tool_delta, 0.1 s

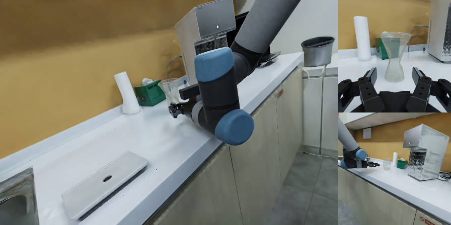R 0 175 576, -32 0 95, 95 0 32, 63. Camera 239, -9 33 94, 96 27 0

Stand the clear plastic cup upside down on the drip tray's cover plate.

R498500521499500500501
